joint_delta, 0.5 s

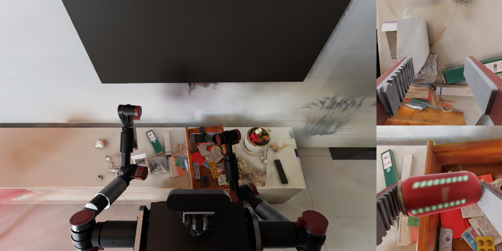R joints 146 -119 -92 -75 -9 97 11, 520 -21 216, 53 29 -80, 18 -96 -23, 63. L joints -142 -106 91 -76 10 132 -110, 491 334 187, -5 -1 -100, 97 22 -5, 47. Camera -102 19 1236, 57 1 -82, 0 -100 -1

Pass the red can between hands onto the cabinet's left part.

R486493501466509500573489 L500500500500500500500501
